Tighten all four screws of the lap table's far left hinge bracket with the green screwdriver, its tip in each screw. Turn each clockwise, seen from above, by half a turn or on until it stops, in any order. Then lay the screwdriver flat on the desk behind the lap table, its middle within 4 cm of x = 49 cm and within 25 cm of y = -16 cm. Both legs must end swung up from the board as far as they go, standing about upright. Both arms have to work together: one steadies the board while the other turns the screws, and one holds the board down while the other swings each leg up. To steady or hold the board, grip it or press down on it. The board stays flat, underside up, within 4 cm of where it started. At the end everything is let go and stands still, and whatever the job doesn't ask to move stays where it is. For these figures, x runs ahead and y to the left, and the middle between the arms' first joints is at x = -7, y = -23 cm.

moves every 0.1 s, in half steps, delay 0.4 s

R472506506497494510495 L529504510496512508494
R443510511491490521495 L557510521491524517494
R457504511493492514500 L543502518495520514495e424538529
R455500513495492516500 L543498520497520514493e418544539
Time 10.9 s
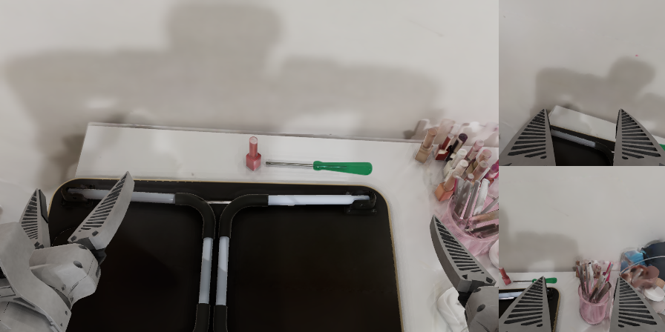C560 R581667327509538592599500490119e548621168 L445659336505534594596471505118e453622172

R441506513493488522500 L561506522493528518493
R459502510495492516500e517536521 L547502519495520512500
R459502512495492514491e518542527 L543498522497520514494
R441508513491490521491 L555504523493526518494
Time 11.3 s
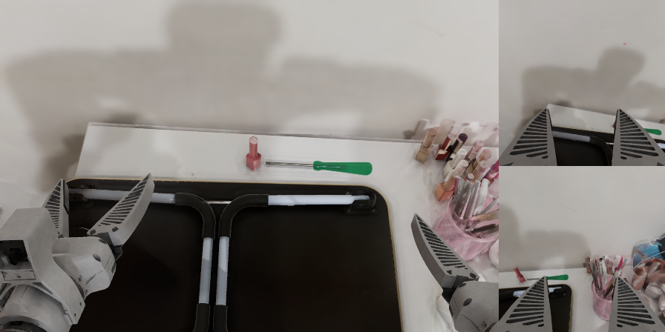C560 R573669328501543590599510495114e548626170 L453660339513539591598479495111e444629177

R457502511495492514500 L541498520495518514500
R457500513495492514500 L545494523497520514494
R441506513491490523500 L560502525493526518494e444558644
R457500513495492516500e510542541 L545496521497520514500
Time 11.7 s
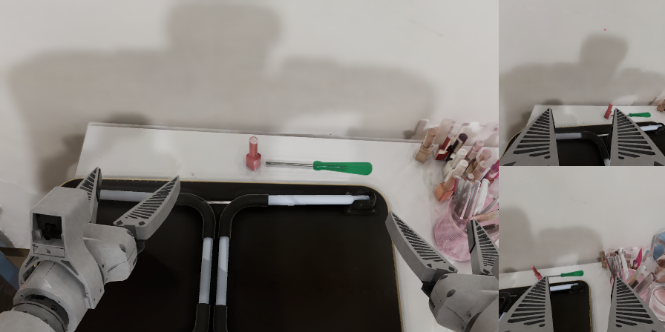C560 R563671329489547587597523500107e550634176 L464662342523546586597488480101e433639189

R459500514497492516492e517538543 L540496526497520516493
R445512513491488521492 L556508525491526519493
R459508510493492514495 L531508522493518518500e373446652
R459502514495494514500e505530546 L538508528489524525494e379430693
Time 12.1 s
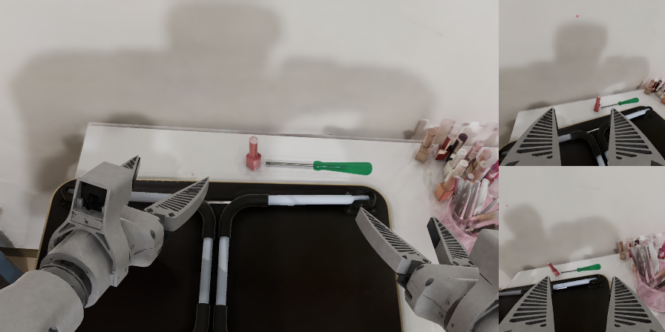C560 R553672331477550584593535504104e549643186 L474663346531552580594497466094e422650210

R441508513491490523500e505532554 L550508535488530529494e397416732
R463512510493492514500 L534502534492524527500e417416691
R461508512495492514491 L531500542494526530494e434396700
R443508511491490521491 L537500550494528530494e460386699
